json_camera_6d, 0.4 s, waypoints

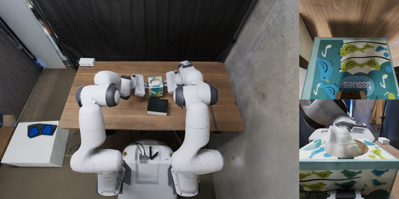R 113 -126 1315, -93 22 30, -4 -86 52, 0. L -16 -109 1314, 93 12 36, -10 -84 54, 0. Camera 1191, -2 -52 -86
{"right": {"position": [0.113, -0.126, 1.315], "rotation": [-0.370, -0.469, -0.802, -0.035, -0.855, 0.517], "gripper": 0.000}, "left": {"position": [-0.016, -0.109, 1.314], "rotation": [-0.362, 0.533, 0.765, -0.101, -0.838, 0.536], "gripper": 0.000}}

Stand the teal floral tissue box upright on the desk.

{"right": {"position": [0.088, -0.110, 1.343], "rotation": [-0.352, -0.461, -0.814, -0.081, -0.852, 0.518], "gripper": 0.000}, "left": {"position": [0.013, -0.101, 1.342], "rotation": [-0.329, 0.516, 0.791, -0.079, -0.850, 0.522], "gripper": 0.000}}
